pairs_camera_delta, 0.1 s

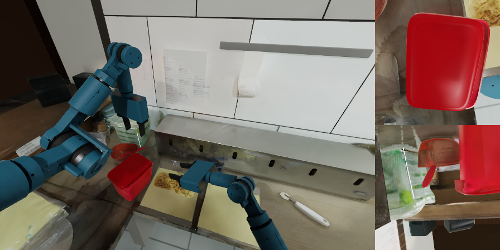R -44 200 714, -80 1 60, -55 38 -74, 72. L -216 19 669, -1 81 59, 87 30 -40, 72. Base. Camera 689, 1 -81 -58

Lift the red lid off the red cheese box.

R: position x=-31 y=+3 z=-10 rotation rx=-9.0 ry=-4.1 rz=+9.9 | L: position x=+0 y=+0 z=+0 | base forward=+0 left=+0 turn_left=+0.0
